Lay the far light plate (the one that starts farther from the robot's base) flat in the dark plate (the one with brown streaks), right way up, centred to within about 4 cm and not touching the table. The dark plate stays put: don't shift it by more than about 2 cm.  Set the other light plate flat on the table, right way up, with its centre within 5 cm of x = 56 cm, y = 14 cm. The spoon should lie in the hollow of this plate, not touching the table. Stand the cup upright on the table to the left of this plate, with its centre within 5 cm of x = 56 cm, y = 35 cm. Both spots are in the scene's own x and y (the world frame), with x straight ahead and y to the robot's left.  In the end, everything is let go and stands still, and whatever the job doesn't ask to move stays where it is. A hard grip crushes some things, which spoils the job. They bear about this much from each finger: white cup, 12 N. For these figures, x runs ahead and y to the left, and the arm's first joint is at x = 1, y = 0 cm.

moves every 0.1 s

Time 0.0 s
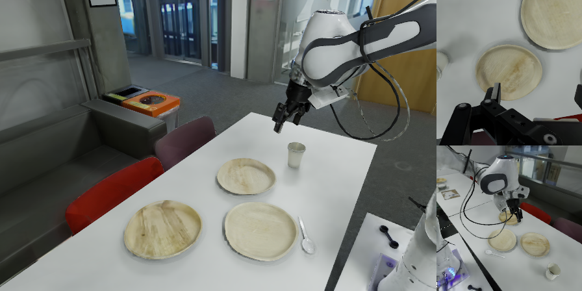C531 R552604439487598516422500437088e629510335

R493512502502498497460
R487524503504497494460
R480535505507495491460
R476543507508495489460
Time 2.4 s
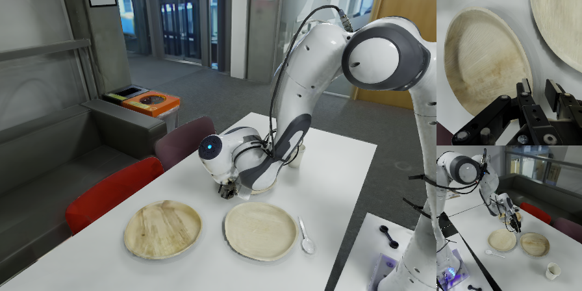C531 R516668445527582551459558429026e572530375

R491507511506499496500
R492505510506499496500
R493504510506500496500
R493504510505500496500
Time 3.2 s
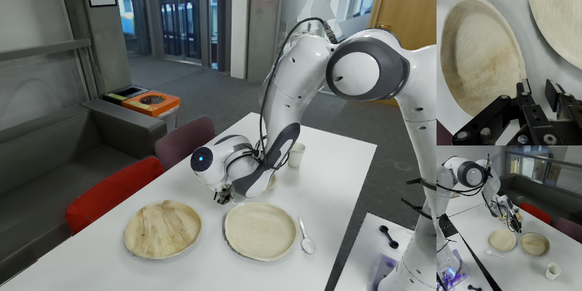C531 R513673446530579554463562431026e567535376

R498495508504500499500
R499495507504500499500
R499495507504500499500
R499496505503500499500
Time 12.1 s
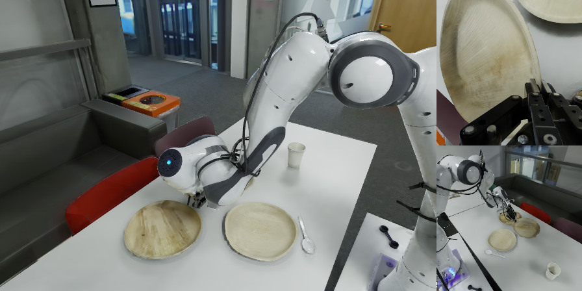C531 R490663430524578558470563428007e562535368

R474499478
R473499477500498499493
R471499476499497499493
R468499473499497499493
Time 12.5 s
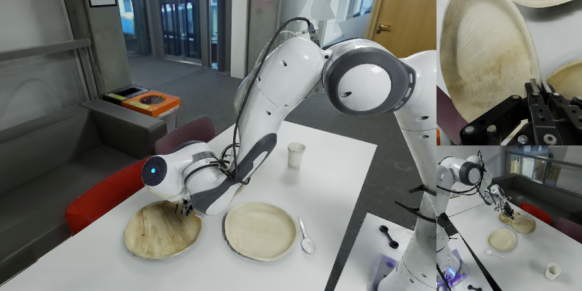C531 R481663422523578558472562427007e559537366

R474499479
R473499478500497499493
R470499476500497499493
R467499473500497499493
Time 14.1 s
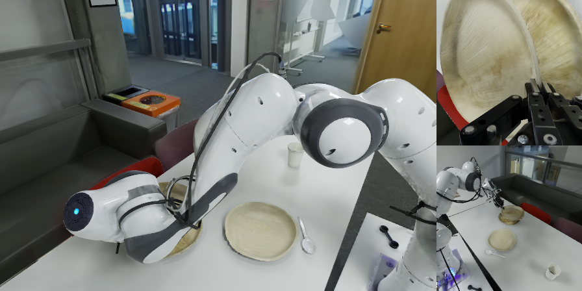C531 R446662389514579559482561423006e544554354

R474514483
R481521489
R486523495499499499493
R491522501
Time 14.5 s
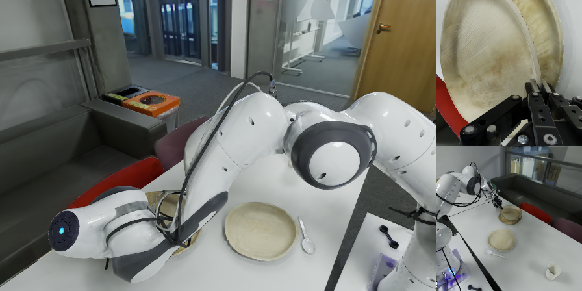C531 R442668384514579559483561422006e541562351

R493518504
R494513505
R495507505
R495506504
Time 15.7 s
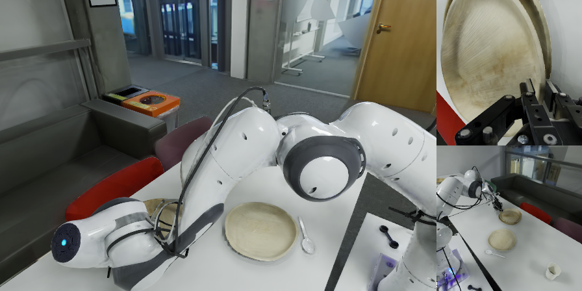C531 R442676384515580559484561422018e539567351

R498499504
R498499504
R498499504
R498499505
R498499504
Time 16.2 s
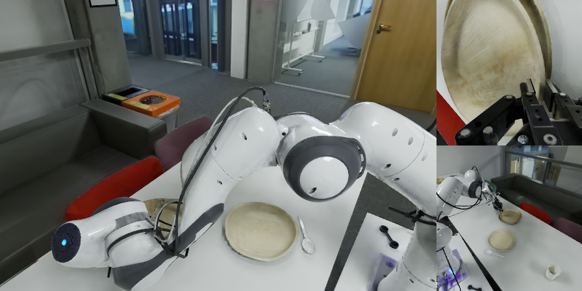C531 R442676384515579559484561422018e539567351

R497499503
R498499502
R498499501
hold
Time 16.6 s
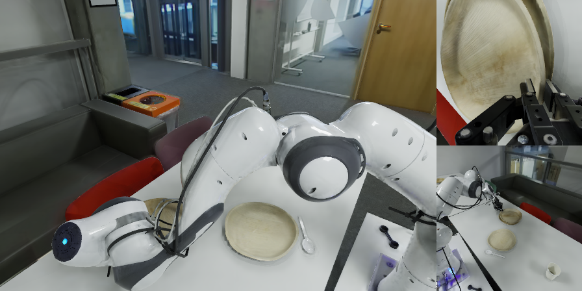C531 R441676384514579559484561422018e539567351

hold
hold
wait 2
R499488491
R497477483
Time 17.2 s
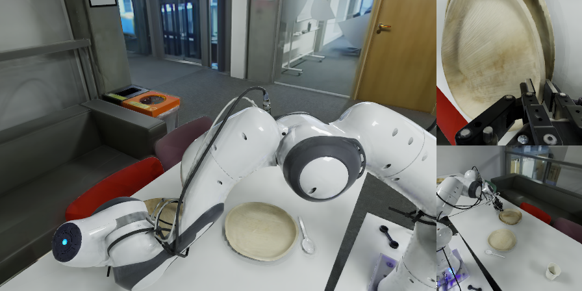C531 R440675384514579559484561422018e539567351

R504458485498500498540
R514442490496501495540
R529447506495501493540
R540459518493501491540
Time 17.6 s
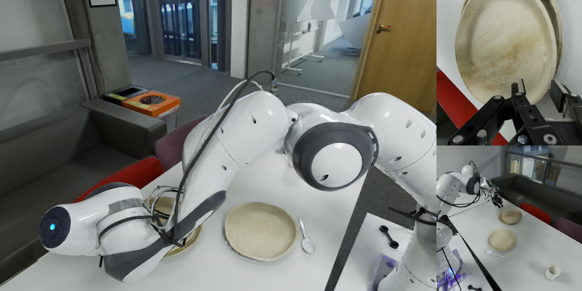C531 R440661383513580559486561422041e541560351

R548474526492501490540
R543487519493501492540
R542493518493501492534
R541497516493500493525
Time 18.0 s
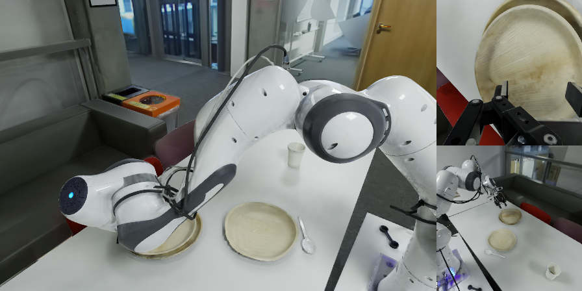C531 R450657393520580556489559420075e546551355

R543498519492499493517
R534498514492499495508
R535497516492499495500
R537497518492499495500
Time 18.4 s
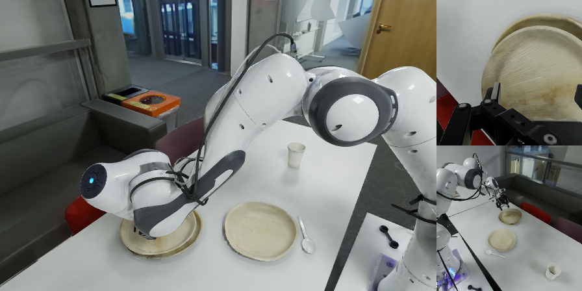C531 R459657400523581554493556418088e550546359

R540497521492499495500
R533497515492500496500
R533496516492500496500
R535496518492499495500
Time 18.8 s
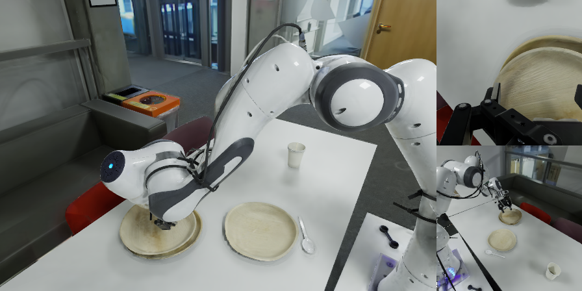C531 R468657408527582550496553415088e554542363

R538496521492499495500
R531497516493499496500
R532497517493499496500
R533497518493499496500
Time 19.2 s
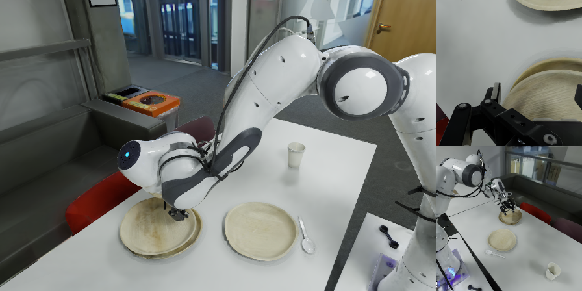C531 R477657416531582547499550413088e557539366

R536497522492499496500
R529496516493500497500
R530496517493500497500
R532496518493500496500
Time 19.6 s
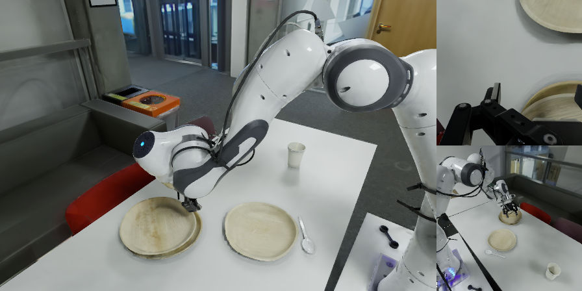C531 R486657424534583545502547412088e561537369

R535496521492499496500
R527497515493500497500
R528497517493500497500
R530497518492499497500
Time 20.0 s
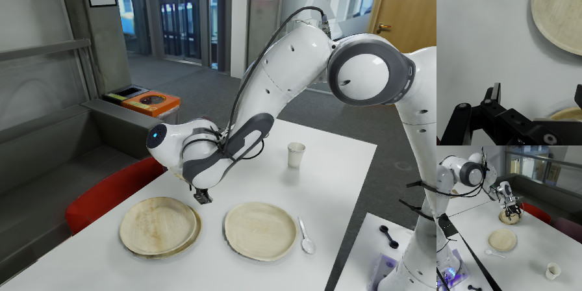C531 R494657432538583542504543410088e564535372

R534497522492499496500
R527497516493500497500
R527496517493500497500
R528497518493499497500
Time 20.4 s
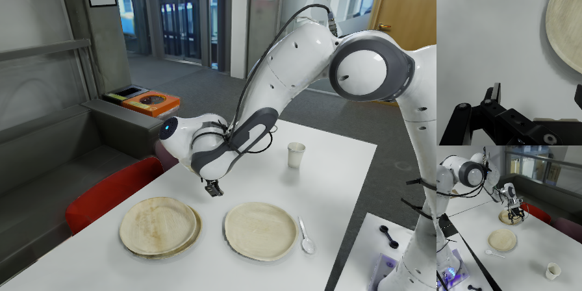C531 R503657440542582539507539408088e566534375

R532497521492499497500
R525497515493500498500
R526497517493500498500
R527497519493500497500
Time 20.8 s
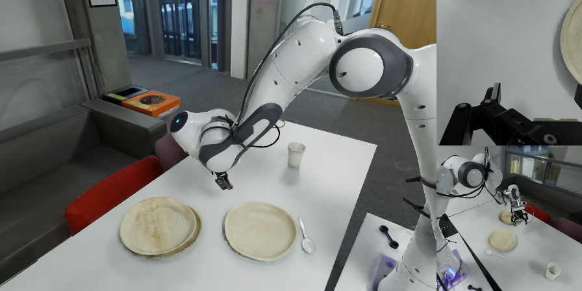C531 R512657448545582536509535407088e569534378

R531497522492500497500
R525497516493500498500
R526497517493500498500
R527497518493500497500
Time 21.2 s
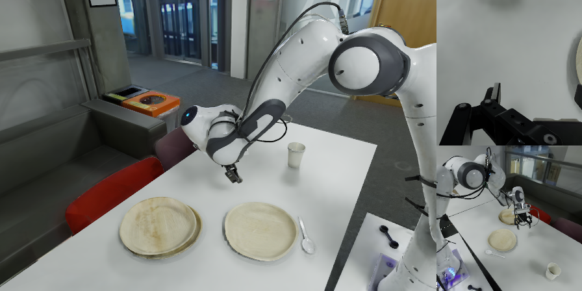C531 R520657456548581533511531406088e571534380

R530498522493500496500
R523498516493500497500
R524499518493500497500
R525499520493500497500
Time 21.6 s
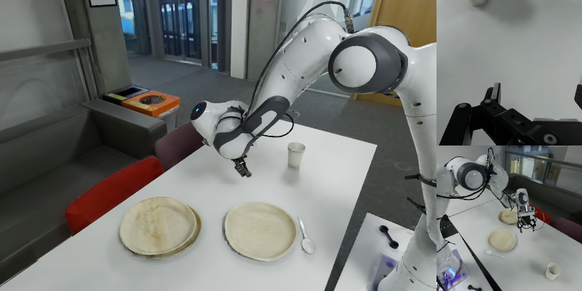C531 R529656463551580530514527405088e573534383

R529500525492500496500
R521500519493501497500
R521501522493501497500
R522501524493501496500
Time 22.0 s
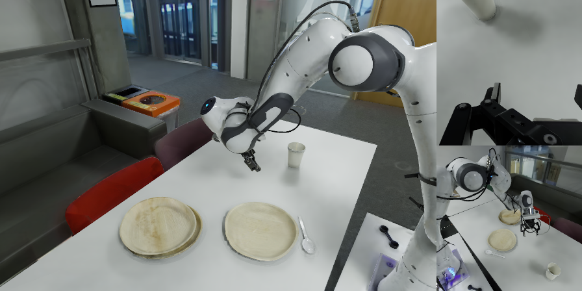C531 R538656471554579528515523404088e575534386

R525502528493500495500
R519502522494501496500
R520502524494501495500
R522501526493501495500
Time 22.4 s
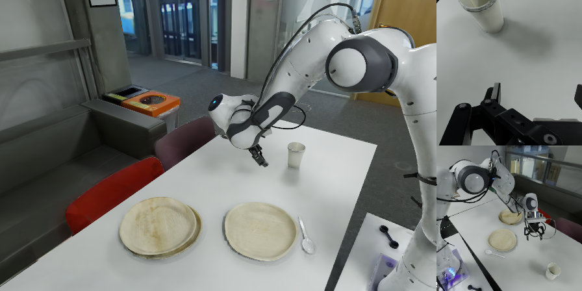C531 R547656478557578525517519403088e576536389

R526501530493501494500
R520501525494501495500
R521501526494501495500
R523501527493501495500
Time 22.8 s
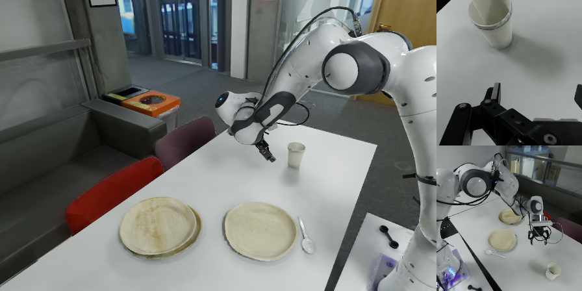C531 R555656486560577522518514403088e577539393

R526501531493500494500
R520501525494501495500
R520502526494501495500
R519501525494500495500
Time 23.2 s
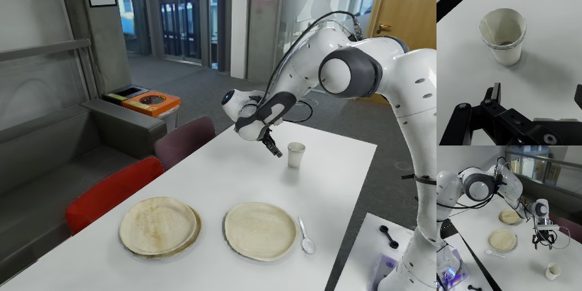C531 R563656494564575520519509402088e578542396

R519501525494500495500
R517501523494500495500
R514501521495501496500
R511501517495501496500
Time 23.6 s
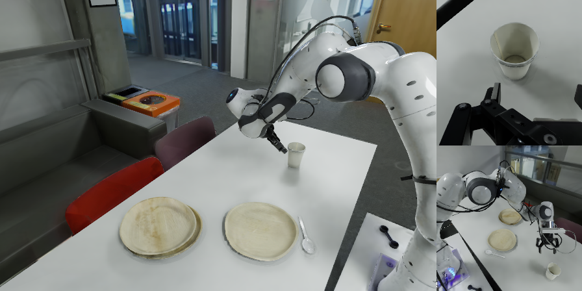C531 R569656500566573517520505402088e578545400

R508501514496501497500
R506500512496501497500
R505500510497501497500
R505500510497501497500
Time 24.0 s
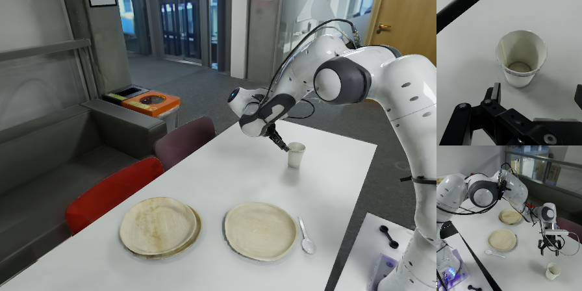C531 R572656503568572517520503402088e578548402

R505500509497501498500
R505500509496501498500
R503500507497501498500
R501500505497501498500
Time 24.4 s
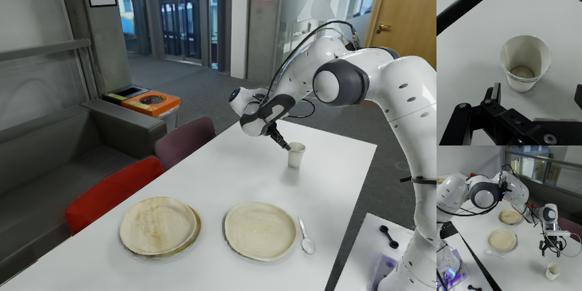C531 R574656505568571516521502402088e579549403

R500501503497501499500
R499500502
R499500502
R499500502
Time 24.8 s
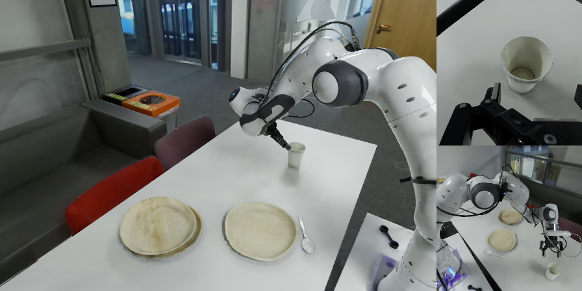C531 R574656505569571516521501402088e578550403

R498501502
R498502500
R498503499
R498502498
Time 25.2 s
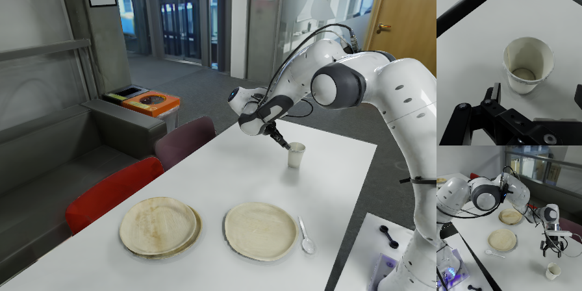C531 R574656506570570514520500402088e578551404

R498501498
R499500498
hold
hold
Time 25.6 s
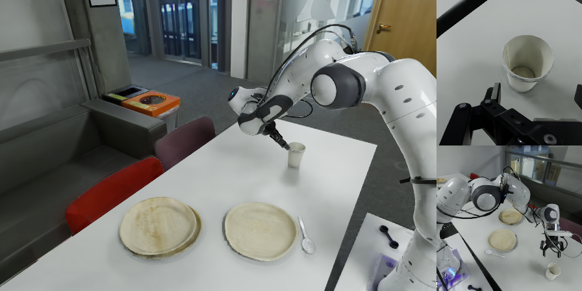C531 R574656506569571513520499402088e578552404

hold
R506507502
R512515506
R519524509
R523530511
R524532513
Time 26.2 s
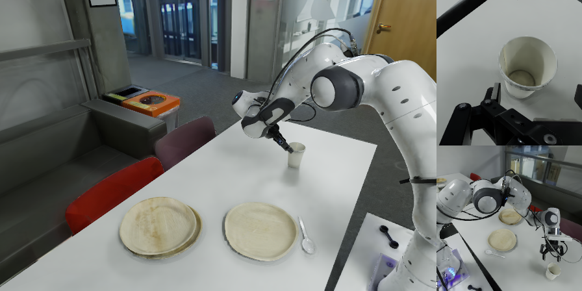C531 R579662506570571511518498402088e580554406

R524531513502498500500
R521525512503497500500
R517520511503497500500
R512514510503497500500
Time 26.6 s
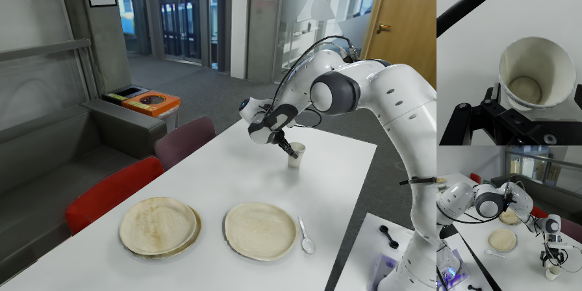C531 R585670508569571510517497401088e581558409

R510510509503496499500
R507506508503496499500
R506505508503496499500
R504503507503496499500
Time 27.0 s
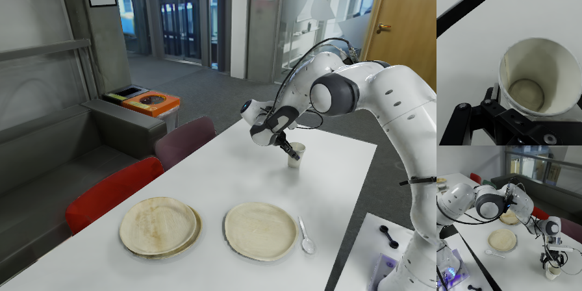C531 R587672508569571510517497401088e581559410

R503502507503496500500
R503502507503496500500
R503502506503497500500
R503502506503497499486
